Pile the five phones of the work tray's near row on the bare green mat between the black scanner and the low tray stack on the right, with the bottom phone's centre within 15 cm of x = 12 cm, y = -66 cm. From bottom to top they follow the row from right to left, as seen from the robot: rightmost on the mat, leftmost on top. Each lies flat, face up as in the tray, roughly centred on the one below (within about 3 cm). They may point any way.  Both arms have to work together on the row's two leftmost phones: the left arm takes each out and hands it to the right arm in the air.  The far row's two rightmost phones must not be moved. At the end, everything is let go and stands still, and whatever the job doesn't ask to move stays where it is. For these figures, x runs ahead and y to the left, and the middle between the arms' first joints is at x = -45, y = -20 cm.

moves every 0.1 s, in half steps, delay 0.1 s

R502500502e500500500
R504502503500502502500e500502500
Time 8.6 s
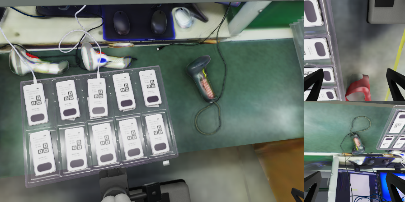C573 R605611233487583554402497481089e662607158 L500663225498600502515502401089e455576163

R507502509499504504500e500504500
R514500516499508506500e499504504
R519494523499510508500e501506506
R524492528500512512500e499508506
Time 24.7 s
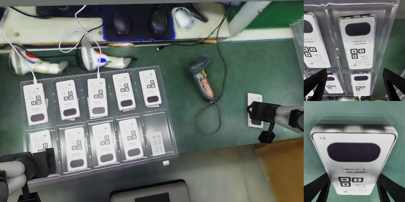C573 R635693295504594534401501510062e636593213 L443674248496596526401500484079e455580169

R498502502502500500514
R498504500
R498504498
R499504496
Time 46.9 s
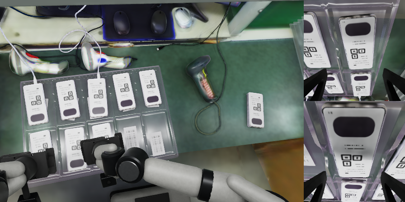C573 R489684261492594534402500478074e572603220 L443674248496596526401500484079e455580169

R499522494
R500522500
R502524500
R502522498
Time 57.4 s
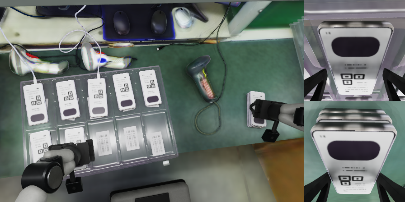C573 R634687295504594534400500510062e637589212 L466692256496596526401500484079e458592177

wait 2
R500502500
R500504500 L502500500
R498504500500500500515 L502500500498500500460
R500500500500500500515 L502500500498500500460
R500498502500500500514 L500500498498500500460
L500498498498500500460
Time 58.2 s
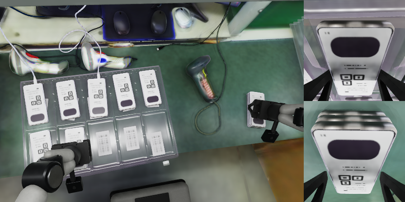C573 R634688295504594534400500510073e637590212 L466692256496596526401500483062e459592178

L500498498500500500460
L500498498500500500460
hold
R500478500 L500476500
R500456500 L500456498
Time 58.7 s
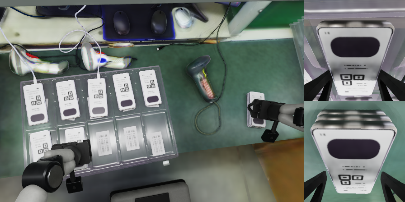C573 R634688295504594534401500510074e637589212 L466692256496597526401500483062e458591177

R490430497500494498500 L507426505502506502490
R484410498505488495500 L509410509503510505490
R467426491507476491500 L530420517507520507490
R458446484508470489500 L542440514509528509490
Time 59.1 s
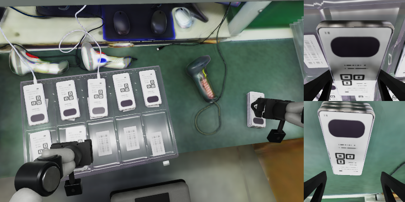C573 R630676294502593536400501503074e640582209 L469680256497596527401500489062e458585175

R451466478508466489500 L555464510508534511490
R448468480510464489500 L559474511508536511490
R446468484510464489500 L560472515510536512490
R444468484510464489500 L566472518511538510490
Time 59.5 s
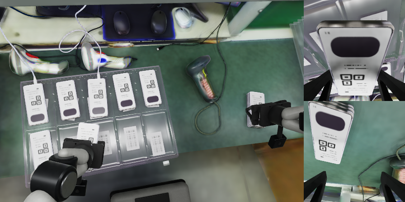C573 R620670290500592540403509480074e642576205 L478674257495595532401491510062e458581175

R442468483510462489500 L566472518511538510490
R444468482510462489500 L564472518510538512490
R444470482510464489500 L566472516508538511490
R442470481510464489500 L568472516509538509490
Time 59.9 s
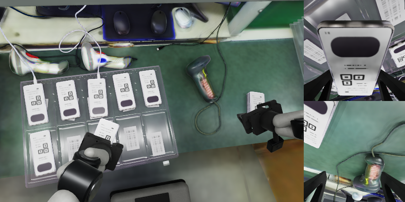C573 R608665286495590544412517456074e642571204 L490670260497592538408482534062e460580178

R442470479509462491500 L568472516511538510490
R440470479509462491500 L567472514511538510490
R438472481510462489500 L567472514509538509490
R436472480508462489500 L566470516509538509490
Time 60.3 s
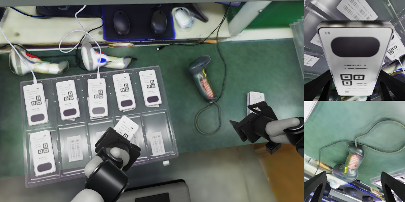C573 R597661282490587548427526436074e641568203 L502666262501590544421474555061e462580181

R433472478507462491500 L568470516511538510490
R435472476508462489500 L571472515511538510490
R437474474508462489500 L569472514510538512490
R435474474508462489500 L568472516510538512490e540456530
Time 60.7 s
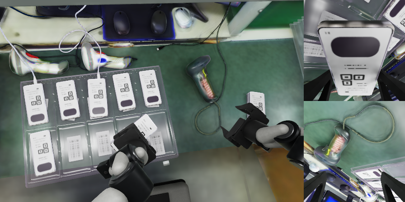C573 R585656278483586549448534422074e638565203 L514662265506588548439465571061e466578186

R437474476508462489500 L571470515511538510490e546448529
R437474476508462489500 L569462524513538508490
R437474474510460489505e457456502 L567458528513538510490
R435474474510460489505e451450501 L566470518511538510490e557444525
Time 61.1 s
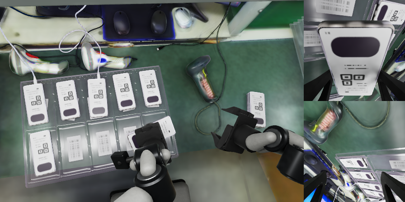C573 R573652273477585548472541413075e634561204 L527658266512586550462458582061e474571191

R440470483509464491500 L563476513509536509490
R450466497511472494500 L556468518511530508490
R463480490507478493500e462466498 L546470517509524505490
R479490489503486494500e462466494 L529480510506514503490
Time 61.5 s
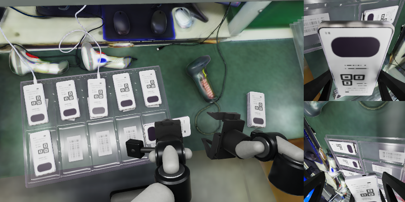C573 R562648270471584546495547412078e627555205 L538654268518584551483452586062e483563195

R481488495503488496500 L510492503502506502490
R480484499504488499500 L502496502e527472498
R482490495503488496500e469474493 L499496504e531466497
R485492494503490496500e463470492 L505488507
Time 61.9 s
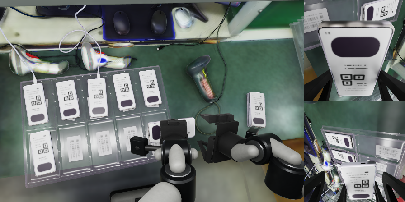C573 R558647268469584544504548412078e622551205 L539655268518585549488452587062e487559196

R486488498503492496500 L513484510507502497490
R486488498504494499500 L500496502
R490492497502494498500 L499504496e535470497
R490492497502494498500e465474489 Le543464498
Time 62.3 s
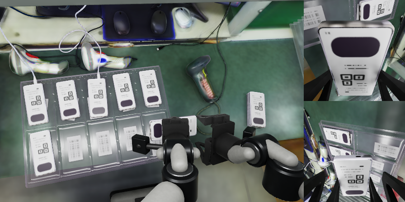C573 R556646267468584544509549413078e617547204 L540653269519584551488451586062e489557196

R490492497502492498500e459472488 L501492508
R493490503 L505488509
R495490505 L494502499
R500496502 L494506497
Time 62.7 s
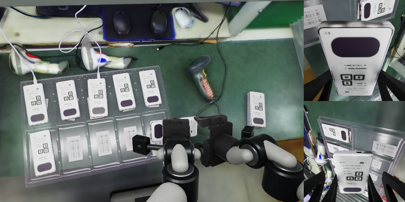C573 R554645266467584543514549414078e613544203 L541653269519584551488450586062e493554196

R502496502 L496504499
R500496502
R502496502
hold
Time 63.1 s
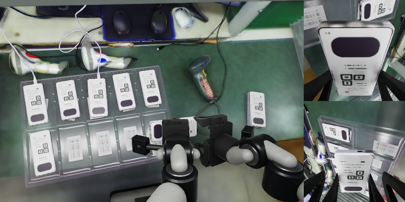C573 R554645266467584543514549414078e613544203 L541653269519584551488450586062e494553195

hold
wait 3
R495514505
R488524510500502502500
R486528512
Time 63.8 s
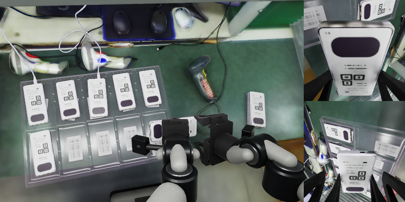C573 R554645268467583544513551415078e612544203 L541653269519584551488450586062e494553195

R487532504e477514517
R489526504e476508513
R493522503
R493516503
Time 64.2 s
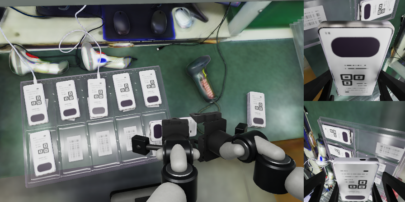C573 R552649270467584544512550414078e609546206 L541653269519584551488450586062e494553195

R495516503
R496520501
R494518501
R494516499
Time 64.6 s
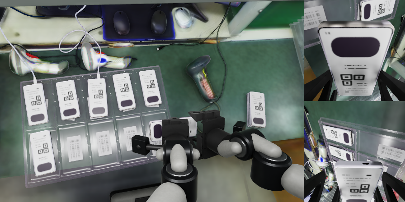C573 R552651271467583545512550414078e608547207 L541653269519584551488450586062e494553195

R494514499
R496510499498500502460
R496510497498500502460
R498508498500500500460e492500501
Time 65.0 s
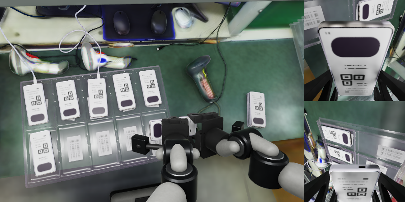C573 R552652271467584544512550414064e607548208 L540653270519583552488449585062e494553195

R498506498500500500460e492500501 L501502496
R498504500500500500460
R502502502500500500460
hold
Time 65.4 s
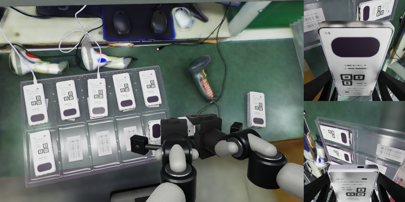C573 R551653271467584544512550414062e607548208 L540653269518583552488449585062e494553195

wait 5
L502500500498500500515
L502500500498500500515
L502500498500500500514
L494504499
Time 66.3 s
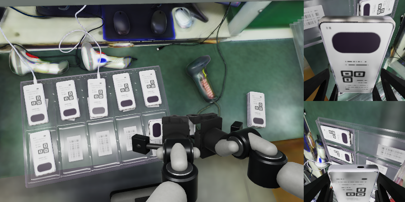C573 R552653271467584544511550414062e607548208 L541652269519584551488450586074e494553196

L494504499
L496504499
L496504499
L489488490
L483474481
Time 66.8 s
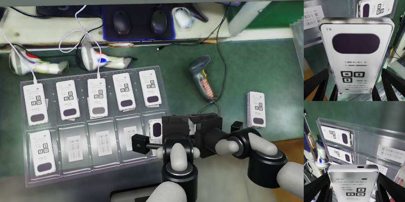C573 R552653271467583544511550414062e607548208 L541652269519584551488450586075e494552195

R514502500 L463464474498492498500
R532502505 L445462476499484496500e493454452
R555506510498508502490 L432484480497474493500e489468462
R571506513495516503490 L433498490495468491500
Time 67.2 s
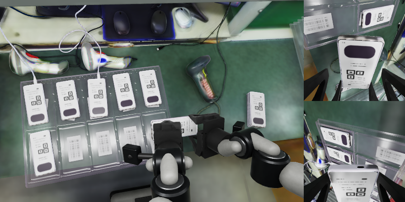C573 R555653271467583544511550414062e608548208 L533648263517585551481453586075e491547189

R573510511493528505490 L434510492496464489500
R570514508489536508490 L429522487494462489500
R562516505489540508490 L429524485492462489500
R556516504491540509490 L427526485490462488500
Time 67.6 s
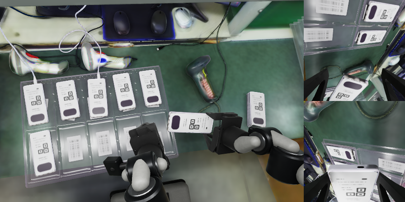C573 R568655273472584546493546411062e615549206 L521649262511585551457458580075e486547185

R552512504490540511490e549522495 L425526487491460491500
R548510505490538511490e551524495 L423526489491460491500
R550514501488540510490 L423524489491460491500e460524482
R555520498488540510490 L423522489492460489500e460524482
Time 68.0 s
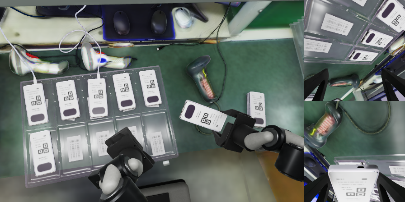C573 R578657275480586548467540414062e622552205 L507654259505588548434467568075e481550182

R548512503490538511490 L425524489492460489500
R548510505490538511490 L423524489493460491500
R552510506491540509490 L427522489493462491500
R555510508491540509490 L427522489492462489500
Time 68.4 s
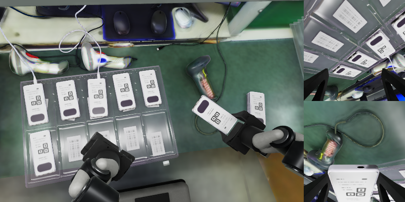C573 R587660274486588546444531423062e627554204 L493659257500590544416476549075e475554179

R554512506491540509490 L425522489492460489500
R551512508490540511490 L427522487492460489500
R552512506490538511490 L427524485491462491500
R554510506491538509490 L427524487491462491500
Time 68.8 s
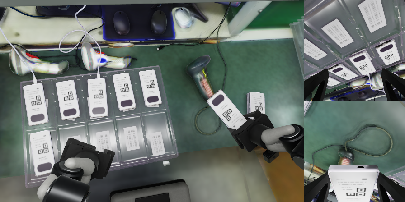C573 R597663276492590543424522439062e630557203 L480663255496592538405485526075e471557177

R554510504491540509490 L427524487492462489500
R552512506490540511490 L427524485492462489500
R554512506490540511490 L428526483492462489500
R554512504491540509490 L429528485491464491500
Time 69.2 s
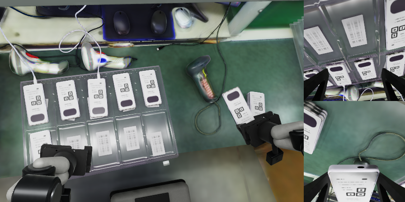C573 R606665277497592538409514461062e633559203 L466667253494595532400493501075e468561177

R552512504491538509490 L433534490493470491500
R550512503490538511490 L435540490495474491500
R556516504490540511490 L442548493495480493500
R560520505491540509490 L448554496495486495500
